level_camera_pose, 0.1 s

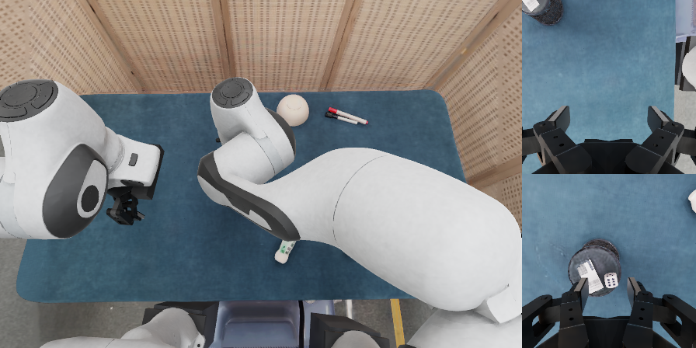R -46 712 284, 1 100 0, 15 0 -99, 43. L -255 580 163, 0 100 -5, -9 -5 -99, 85. Camera 880, -1 94 34, 100 1 0
R488678321501600500515500401043 L436645291500600495491495401085

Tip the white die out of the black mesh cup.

R487683320500600500531500405040
